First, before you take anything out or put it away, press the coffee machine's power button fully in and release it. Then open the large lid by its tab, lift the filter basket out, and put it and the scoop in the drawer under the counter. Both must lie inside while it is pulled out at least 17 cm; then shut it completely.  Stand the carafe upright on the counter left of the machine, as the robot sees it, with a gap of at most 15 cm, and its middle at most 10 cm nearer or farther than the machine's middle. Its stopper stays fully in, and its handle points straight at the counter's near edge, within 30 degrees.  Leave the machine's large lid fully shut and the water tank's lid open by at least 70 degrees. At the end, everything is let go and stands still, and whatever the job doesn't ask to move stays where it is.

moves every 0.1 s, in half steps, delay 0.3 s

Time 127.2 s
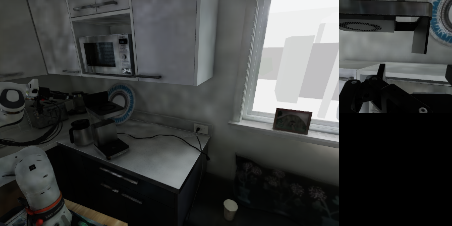C521 R347565504568530567430500571087e295579347

done
